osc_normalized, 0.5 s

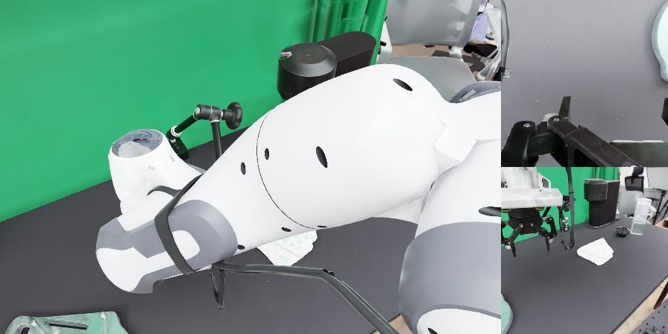R 446 285 159, -7 7 -99, 16 98 6, 84. Camera 79 272 871, 59 -27 -76, -42 -91 0

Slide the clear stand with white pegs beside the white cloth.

[0.069, 0.349, -0.153, -0.039, -0.043, 0.013, -0.99]
